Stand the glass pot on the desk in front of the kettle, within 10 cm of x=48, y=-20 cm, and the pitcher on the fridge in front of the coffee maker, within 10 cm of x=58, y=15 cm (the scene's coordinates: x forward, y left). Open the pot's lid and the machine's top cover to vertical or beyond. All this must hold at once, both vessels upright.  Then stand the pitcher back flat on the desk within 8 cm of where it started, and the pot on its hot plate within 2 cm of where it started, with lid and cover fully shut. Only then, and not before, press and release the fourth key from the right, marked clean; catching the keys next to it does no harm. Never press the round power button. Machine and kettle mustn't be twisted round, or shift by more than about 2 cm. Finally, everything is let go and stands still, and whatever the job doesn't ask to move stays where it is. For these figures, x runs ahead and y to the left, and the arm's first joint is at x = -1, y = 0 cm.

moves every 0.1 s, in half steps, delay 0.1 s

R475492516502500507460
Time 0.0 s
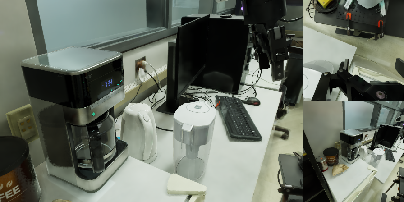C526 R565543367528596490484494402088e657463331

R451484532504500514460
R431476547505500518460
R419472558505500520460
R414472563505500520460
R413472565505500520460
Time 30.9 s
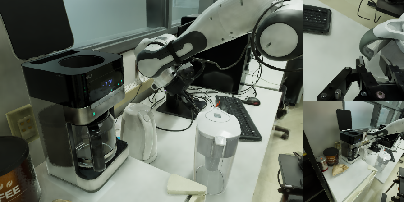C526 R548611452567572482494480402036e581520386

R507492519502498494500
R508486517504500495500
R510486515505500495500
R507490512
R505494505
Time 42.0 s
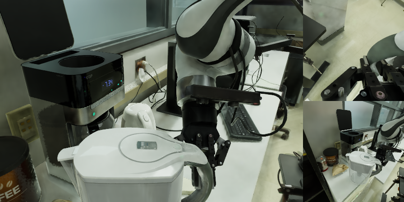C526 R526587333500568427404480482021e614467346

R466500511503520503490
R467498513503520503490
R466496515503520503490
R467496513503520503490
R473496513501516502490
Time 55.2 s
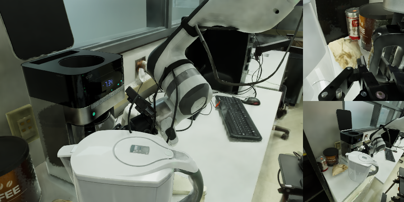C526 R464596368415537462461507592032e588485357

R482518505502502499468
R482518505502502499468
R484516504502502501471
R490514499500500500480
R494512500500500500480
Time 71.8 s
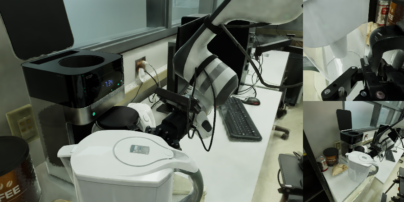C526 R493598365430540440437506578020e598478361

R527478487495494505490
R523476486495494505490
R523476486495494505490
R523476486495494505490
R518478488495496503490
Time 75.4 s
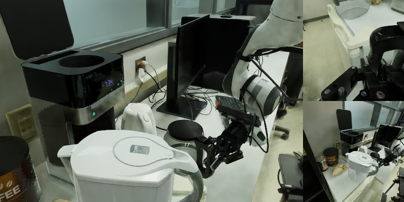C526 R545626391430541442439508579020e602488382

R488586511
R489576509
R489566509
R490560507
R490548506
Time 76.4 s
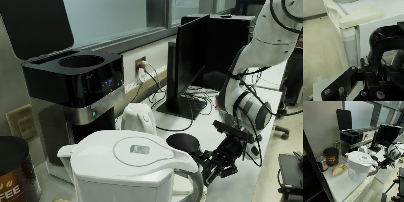C526 R544641392429541442439507579020e596501390

R500510500500502500512
R502508499499502498505
R505508497
R505508497
R505508497
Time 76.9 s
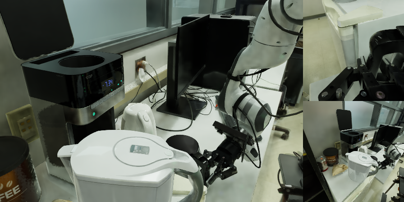C526 R543641393428540443440505580032e596502391

R503508497
R502506499
hold
hold
hold
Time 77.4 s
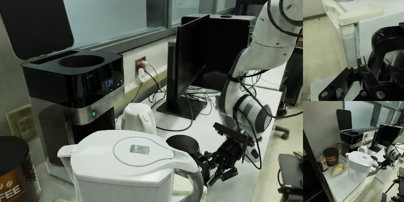C526 R544642392428540443440506580031e596502391

hold
R513494512
R529488523
R548476537
R564464545
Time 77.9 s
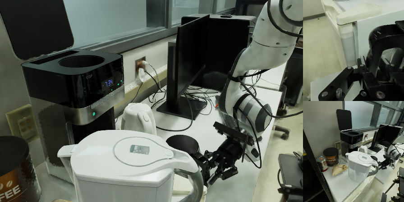C526 R545643394428541444441507580031e597502391

R563450543502506501500
R558440537504516499500
R544436521507526498500
R532436505509532496500
R524440496512538493500
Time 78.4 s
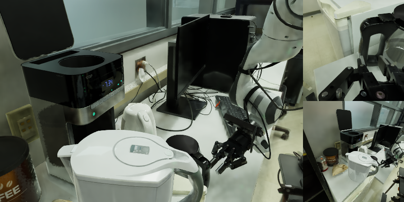C526 R554639404425544451448506585031e602498391

R523442492515540492500
R519442493515538490540
R516440494516538488540
R507440496513536483540
R501438498512536480540
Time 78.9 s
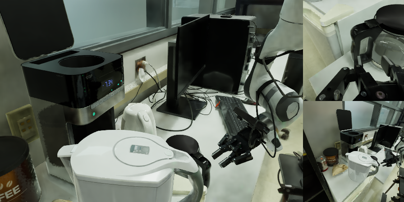C526 R557632407418553478475503597051e607485382

R496436501508534479537
R491436502506536479528
R495446496504524487520
R499458487502514492511
R506472485501506498500
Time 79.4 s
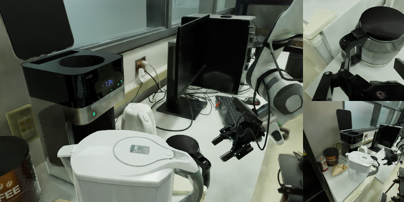C526 R555626410422562494494501600086e611476371

R510482488
R507486490
R507486491
R504486495
R501486496
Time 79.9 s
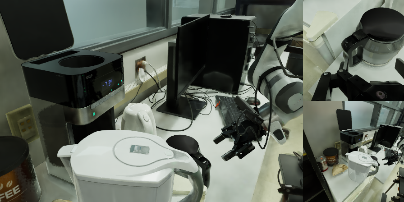C526 R556624409422563496496502600088e613474369

R501490498
R501496498
hold
hold
R500504500
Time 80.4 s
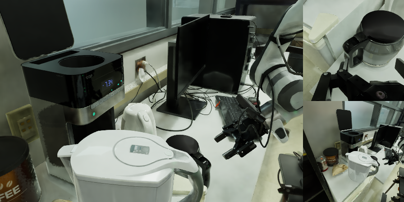C526 R556623408422563496496501600088e614473367

R498504501
R498504501
R498504501
R498504501
R498504501
R498504501
R498504501
R498504501
R499504502
R499504502
R499504502
R499504502
R480494511504510495500
R460482518505522491500
R442470521506530487500
R432458518504534487500
R432448520503536488500
R438446522501538490500
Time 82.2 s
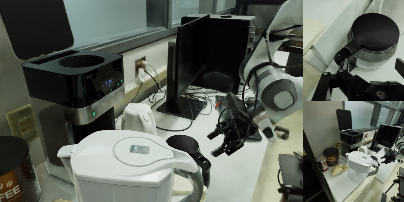C526 R547622412428568510510497599088e611472364

R457474519500532494500
R477500516499526498500
R494512513498518499500
R504526514500510500500
R506530514
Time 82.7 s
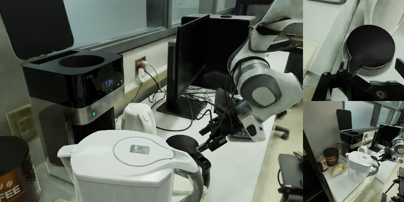C526 R540619413433571522527496596088e608472360

R502524513
R500520515
R496516513
R496516513
R496512515
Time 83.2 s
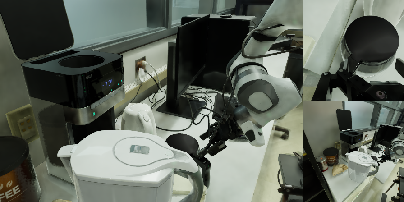C526 R540624413434572522528496596088e606474361

R495508519
R494506521
R491502523
R494502521
R496504520
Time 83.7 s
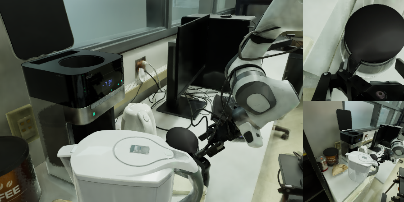C526 R539625414434572522528496596088e604475362

R499504516
R499504516
R502504515
R502504515
R502504513
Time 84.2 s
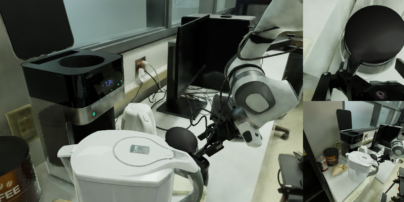C526 R539625415434571523528496596088e604475362

R503504511
R504504507
R502504507
R503504505
R503504503
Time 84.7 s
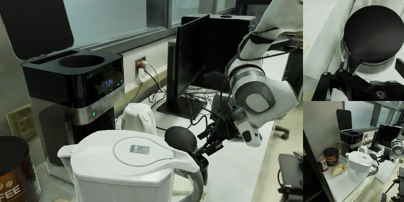C526 R539625416433570523529496596088e604476363

R503504503
R504504501
R503504505
R500504506
R499504510
R497504510501500498500
R497504512
R497504510
R497504510
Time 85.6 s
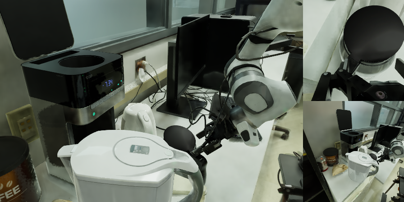C526 R538625417433570524529495596088e603476363

R497504510
R500504508
R503504505
R503504503
R506504502
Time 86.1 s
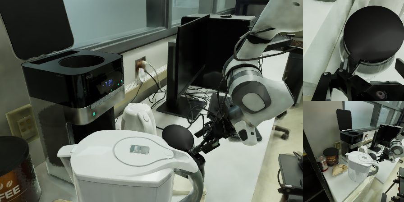C526 R537625419432570524529495596088e603477364

R506504502
R506504500
R506504500
R506504500
R506504500
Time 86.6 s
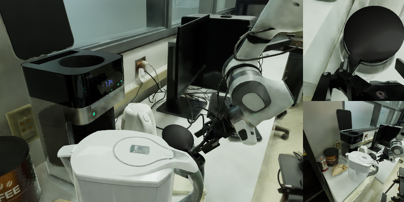C526 R537625419432570524528494596088e603477364

R504492501
R504480501
R497474510
R492470514498500499500
R488470513
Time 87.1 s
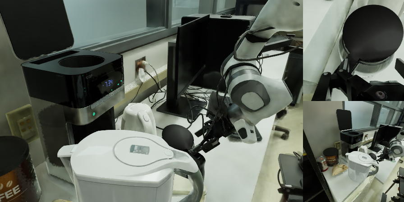C526 R537624420434571523528494596088e603477364

R490472507
R492478500
R495480495
R496482493
R496488493
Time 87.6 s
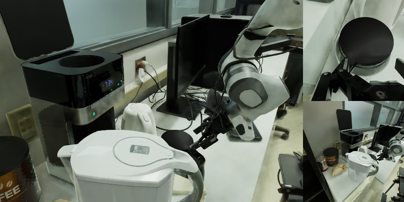C526 R536623422434571523528494596088e603477364

R496492493
R496498493
R496504493
R496510493
R495514495
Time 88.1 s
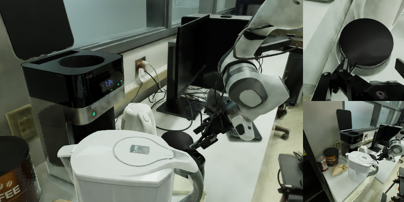C526 R536623422434571523528495596088e603477364

R495514495
R495514495
R495512495
R495512495
R495510496
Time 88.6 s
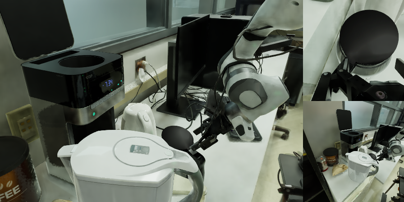C526 R536624422434572523528495596088e602477364

R496506499
R498504499
hold
hold
hold
